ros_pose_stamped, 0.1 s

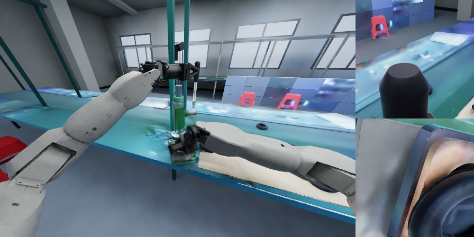R 563 22 87, 44 18 -88, 78 41 47, 34. L 664 -23 475, 43 -90 -1, -90 -43 -1, 26. Base. Camera 147 59 506, 88 1 -48, 0 -100 0
right_pose: {position: {x: 0.5626, y: 0.0218, z: 0.0870}, orientation: {x: 0.506, y: 0.827, z: 0.197, w: 0.147}}
right_gripper: {position: 0.0336}
left_pose: {position: {x: 0.6640, y: -0.0232, z: 0.4748}, orientation: {x: 0.599, y: -0.380, z: 0.597, w: 0.375}}
left_gripper: {position: 0.0256}
base: {forward: 0.0000, left: 0.0000, turn_left: 0.000}

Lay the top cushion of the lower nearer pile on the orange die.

right_pose: {position: {x: 0.5551, y: 0.0214, z: 0.1168}, orientation: {x: 0.505, y: 0.825, z: 0.211, w: 0.143}}
right_gripper: {position: 0.0340}
left_pose: {position: {x: 0.6638, y: -0.0232, z: 0.4748}, orientation: {x: 0.598, y: -0.381, z: 0.598, w: 0.375}}
left_gripper: {position: 0.0208}
